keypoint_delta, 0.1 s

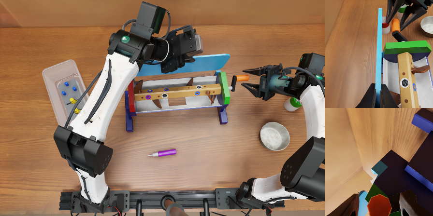R 288 712 362, -68 55 49, 6 70 -71, 45. L 86 601 369, 78 61 17, 9 16 -98, 5. Camera 917, 1 94 33, 100 -1 0

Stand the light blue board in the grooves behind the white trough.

R500500500499497503500503496 L497500507501498503502500494
